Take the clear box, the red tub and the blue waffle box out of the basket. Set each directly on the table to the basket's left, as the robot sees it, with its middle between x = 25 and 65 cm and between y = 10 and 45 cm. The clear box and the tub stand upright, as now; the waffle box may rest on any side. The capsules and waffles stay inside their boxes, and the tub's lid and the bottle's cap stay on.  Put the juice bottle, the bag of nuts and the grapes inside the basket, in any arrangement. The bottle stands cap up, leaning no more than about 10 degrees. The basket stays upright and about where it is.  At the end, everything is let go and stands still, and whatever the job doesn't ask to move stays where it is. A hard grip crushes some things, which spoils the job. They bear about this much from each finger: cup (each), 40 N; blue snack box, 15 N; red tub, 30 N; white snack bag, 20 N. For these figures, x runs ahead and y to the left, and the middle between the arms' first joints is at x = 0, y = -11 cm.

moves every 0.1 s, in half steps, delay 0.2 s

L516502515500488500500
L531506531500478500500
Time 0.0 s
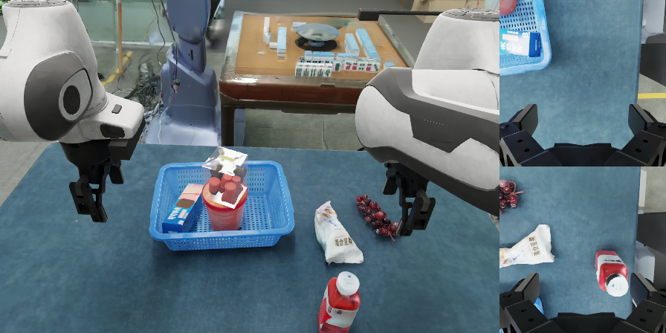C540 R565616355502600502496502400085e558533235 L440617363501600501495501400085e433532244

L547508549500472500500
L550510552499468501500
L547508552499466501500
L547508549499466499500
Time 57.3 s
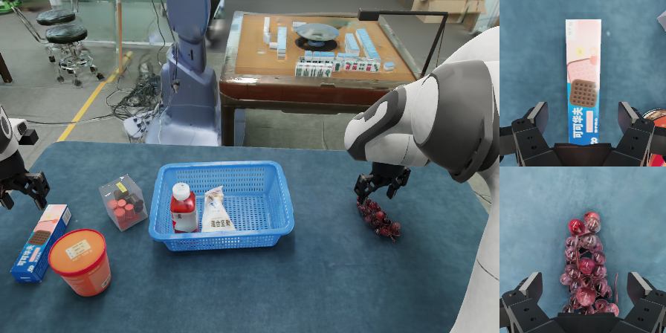C540 R589676420500600500595500530079e570546325 L373655394500600500600500499066e422531306

R501554501
R500542503
R501532504
R500516503500500500460
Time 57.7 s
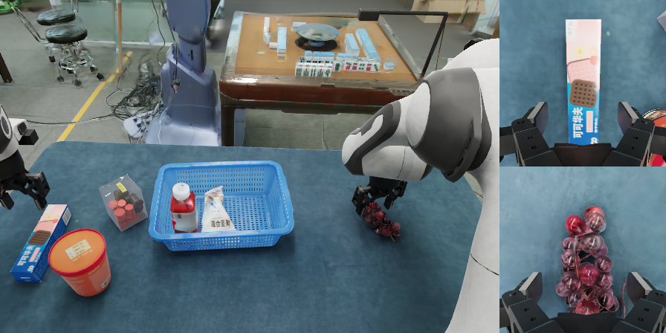C540 R589686418500600500595500530079e571550328 L373655394500600500600500499066e422531306

R500504503500500500460
R500498503500500500460
R500498500500500500460
R500500500499500501460
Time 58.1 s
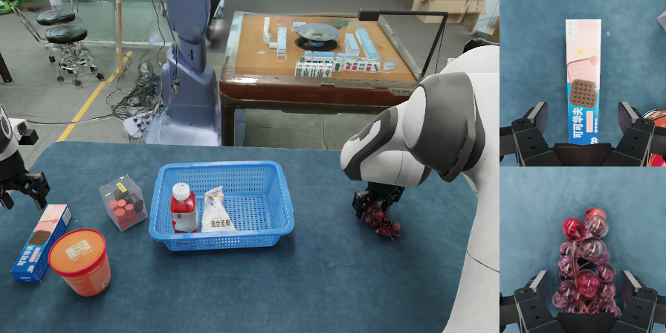C540 R589689419500600500595500530061e571552330 L373655394500600500600500499066e422531306

R500500500500500500460
R500502500500500500460
R500502500500500500460
R500486500500500500460
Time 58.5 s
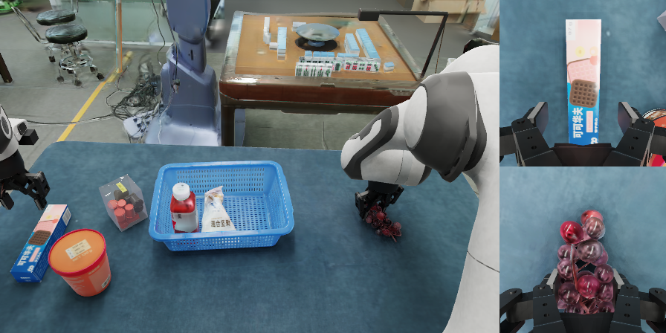C540 R589688419500600500595500530043e572552330 L373655394500600500600500499066e422531306

R500470500
R500442500
R499426499
R499452496
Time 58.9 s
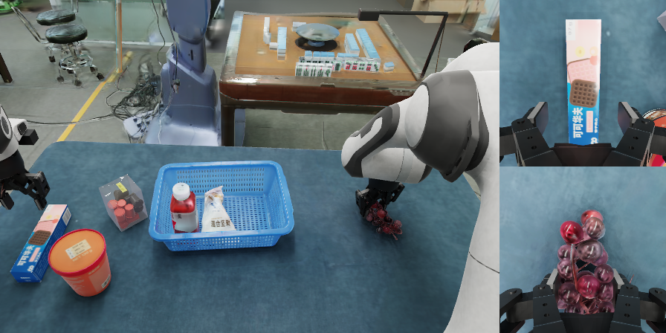C540 R589685419500600500595500530043e571550329 L373655394500600500600500499066e422531306

R499486496
R500510497
R501504501
R501494501
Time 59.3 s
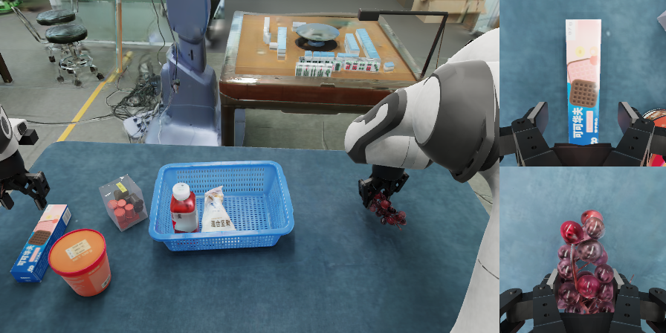C540 R589677419500600499595500530043e571546325 L373655394500600500600500499066e422531306

R500496500
hold
hold
hold
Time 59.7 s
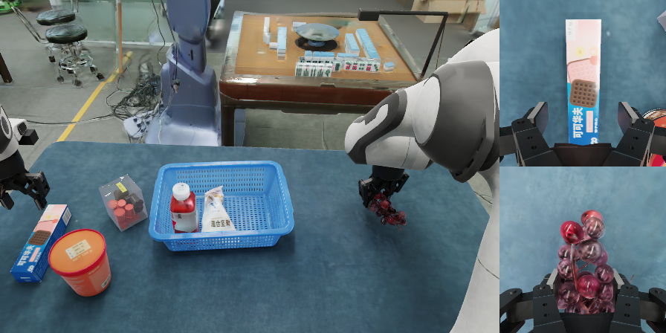C540 R589677419500600500595500530043e571546325 L373655394500600500600500499066e422531306

hold
R500476500
R500452500500504500490
R494414500500508500490
R487398498499510501490
R466418499499508501490
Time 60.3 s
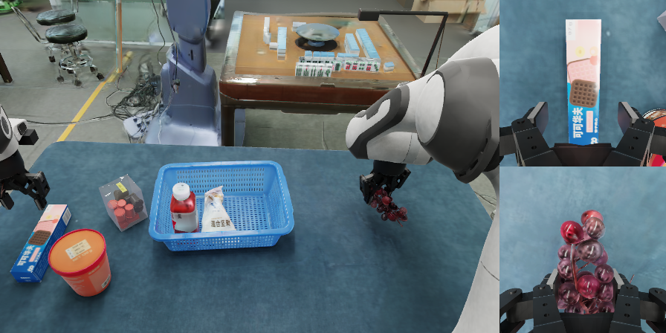C540 R589671419500600500596500528043e570544322 L373655394500600500600500499066e422531306

R449444498499508501490
R433480501500508500490
R432490500500506500490
R432496500500506500490
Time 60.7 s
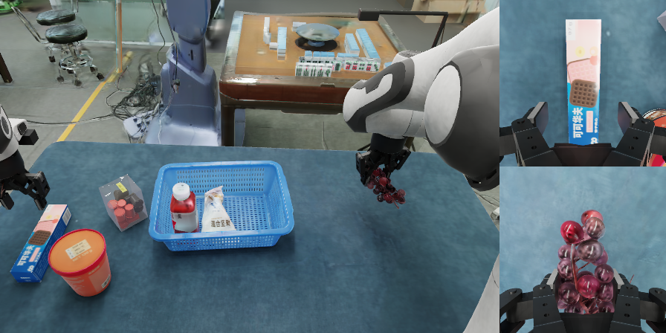C540 R581656420499600500597501522043e567538315 L373655394500600500600500499066e422531306

R432496500500506500490
R432498500499506499490
R431498501500506500490
R432498500500506500490
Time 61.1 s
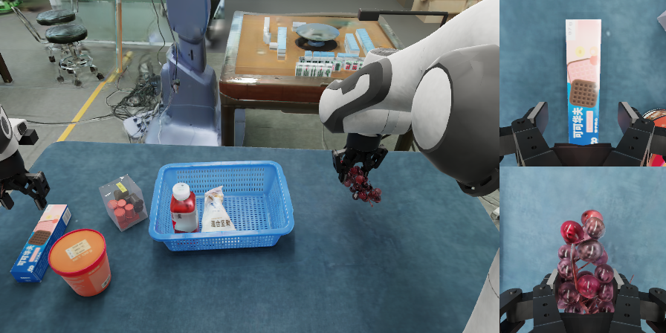C540 R567655420499600500598501518043e563538314 L373655394500600500600500499066e422531306

R432498503500506500490
R431498501500506500490
R429500503500506500490
R432500503500506500490
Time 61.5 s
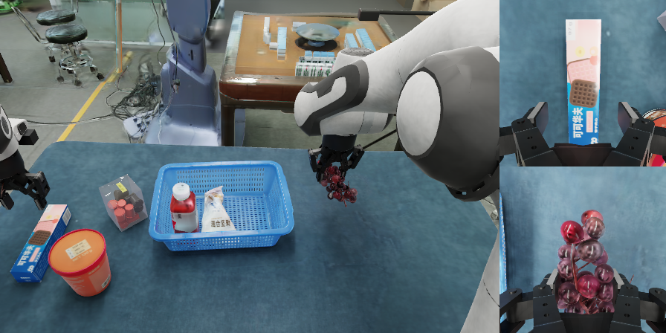C540 R553655420499600500599501514043e559538315 L373655394500600500600500499066e422531306

R433500504499506499490
R432498503499506499490
R430500504500506500490
R432500503
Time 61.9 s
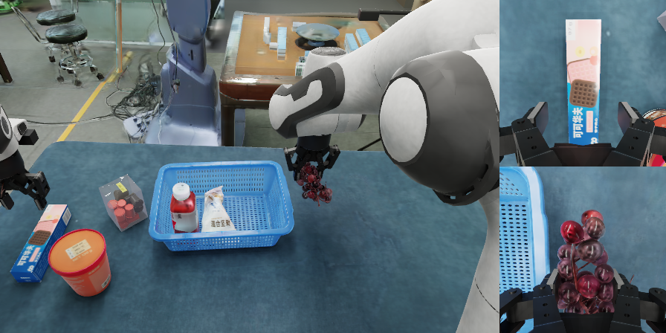C540 R538655420500600500600500509043e556539316 L373655394500600500600500499066e422531306

R433500504500506500490
R430500504
R430500504
R430500504
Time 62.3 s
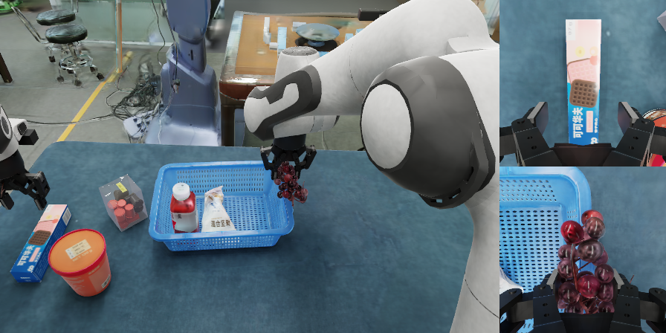C540 R524655421499600500600501505043e552540317 L373655394500600500600500499066e422531306

R433500504
R435510503
R436522501
R459546502
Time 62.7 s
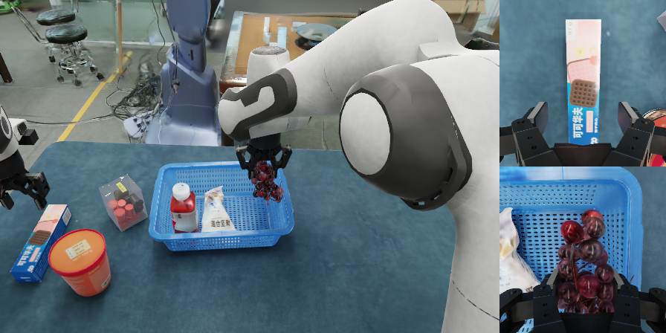C540 R510656421500600500600500505043e548543320 L373655394500600500600500499066e422531306

R477560505
R498570504
R504568504
R504562502
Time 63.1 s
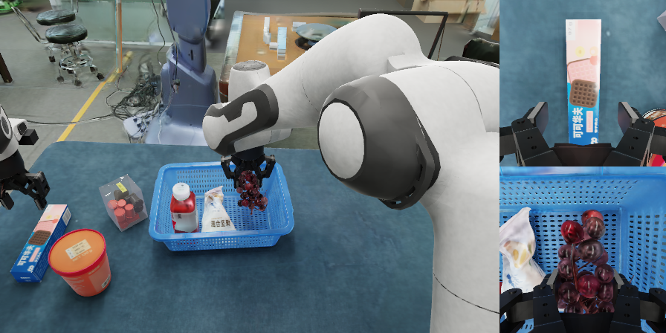C540 R502666421500600500600500505043e544547325 L373655394500600500600500499066e422531306

R504554502
R501542501
R501532501
R501524501
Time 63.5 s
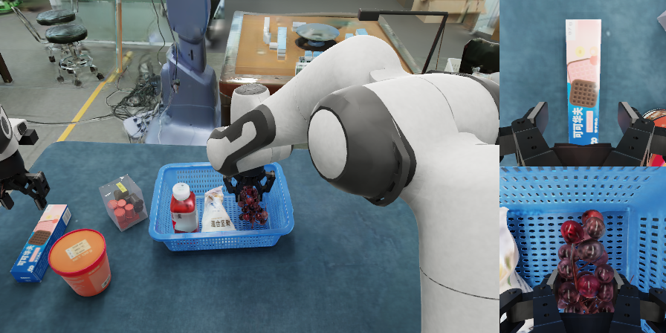C540 R503678421500600500600500505043e543553329 L373655394500600500600500499066e422531306

R503522503
R503518503
R500514503
R499512501
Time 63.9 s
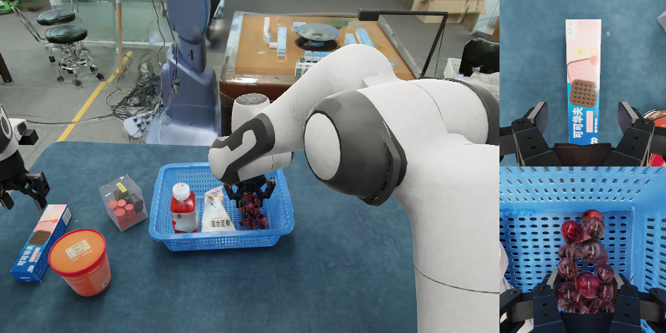C540 R503683421500600500600500505043e543555331 L373655394500600500600500499066e422531306

R499512501
R500514503
R500512503
R500506503
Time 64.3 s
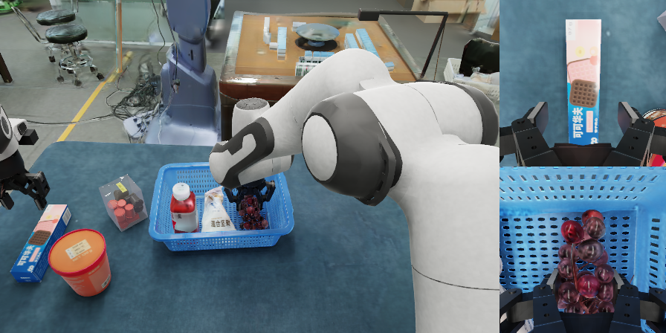C540 R503686421500600500600500505043e543556332 L373655394500600500600500499066e422531306

hold
R500500500500502500519
R500502500500502500519
R500502500500500500519
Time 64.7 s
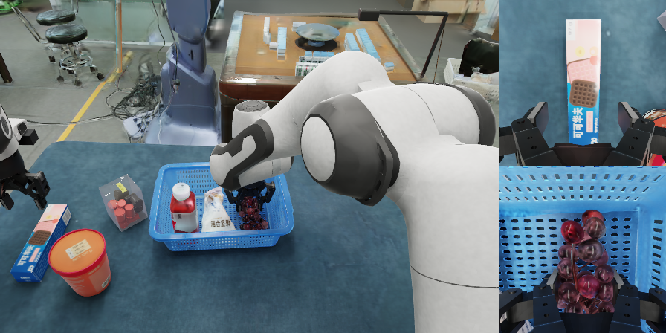C540 R503687422500600500600500505043e542557333 L373655394500600500600500499066e422531306

R499500501500500500512
hold
hold
hold
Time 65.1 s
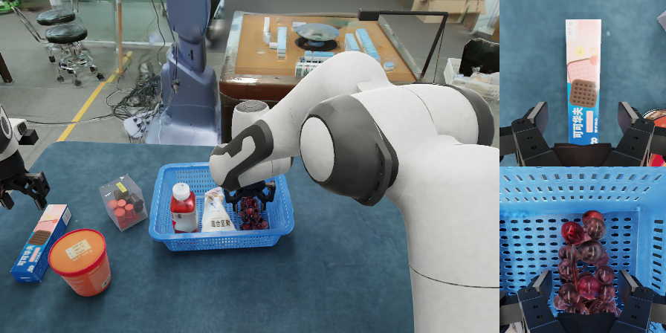C540 R503687422500600500600500505062e542557333 L373655394500600500600500499066e422531306

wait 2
R499480499
R499460499
R496426498
R496410496
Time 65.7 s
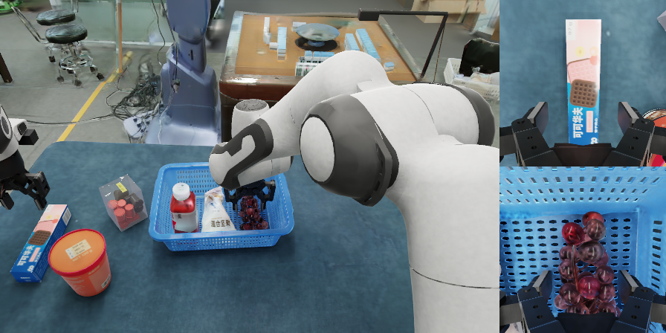C540 R503685422500600500600500504062e542556332 L373655394500600500600500499066e422531306

R497402494
R500404494
R500404497
R500404497
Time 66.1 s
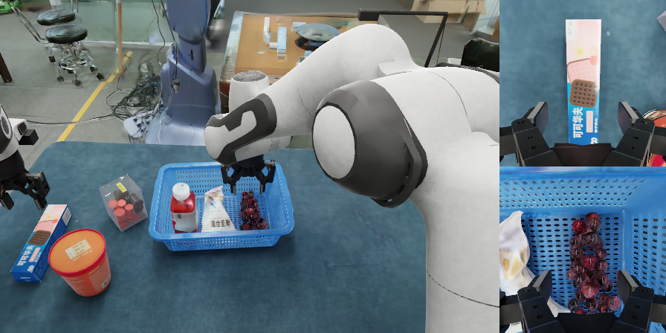C540 R502667422500600500600500504062e544549326 L373655394500600500600500499066e422531306

R501444499
R501484499
R500514500
R499506501
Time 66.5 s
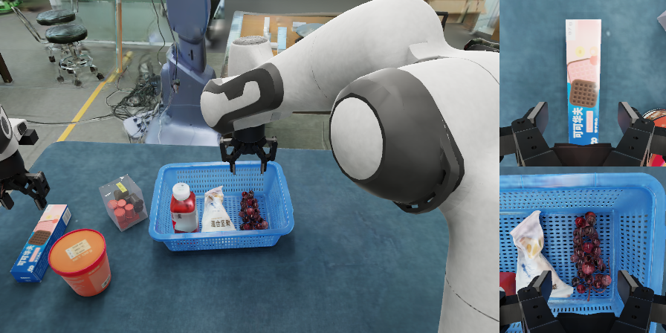C540 R502651422500600500600500504062e546543320 L373655394500600500600500499066e422531306

R500494500
R501496499
hold
hold
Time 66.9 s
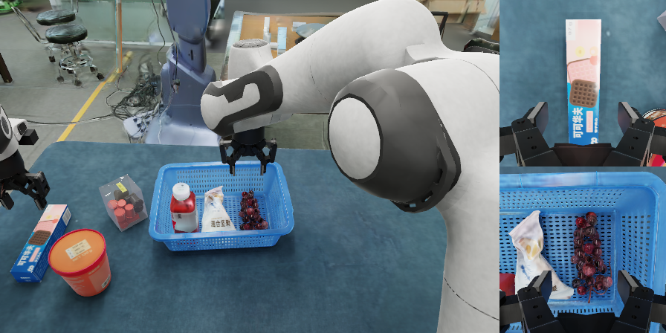C540 R502652422500600500600500504062e546543320 L373655394500600500600500499066e422531306

hold
hold
hold
hold
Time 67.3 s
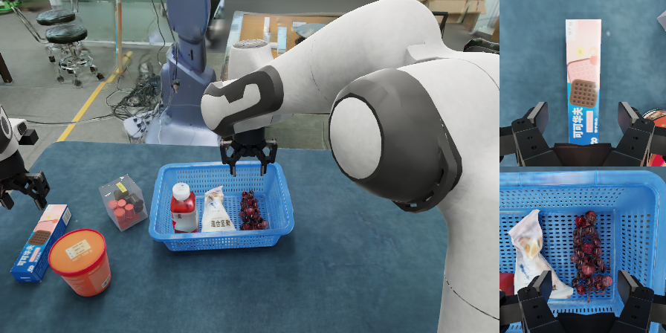C540 R502653422500600500600500504062e546543320 L373655394500600500600500499066e422531306

hold
hold
hold
hold
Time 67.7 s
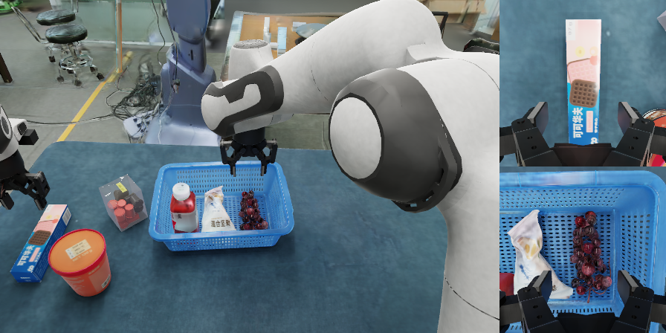C540 R502653422500600500600500504062e546543320 L373655394500600500600500499066e422531306

hold
hold
hold
hold
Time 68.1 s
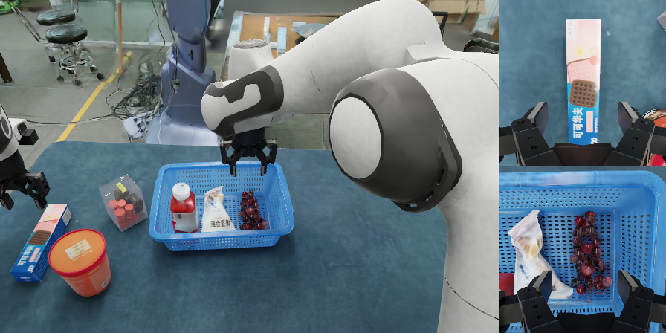C540 R502653422500600500600500504062e546543320 L373655394500600500600500499066e422531306

hold
hold
hold
hold
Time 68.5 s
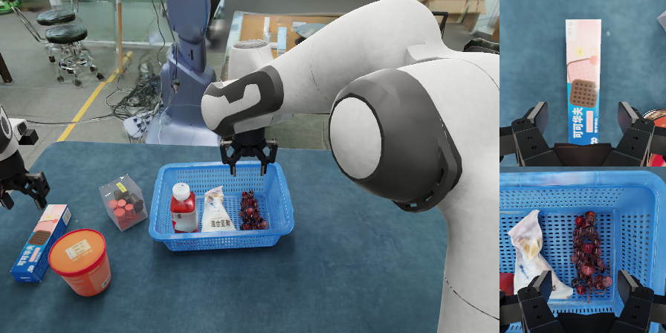C540 R502653422500600500600500504062e546543320 L373655394500600500600500499066e422531306

done
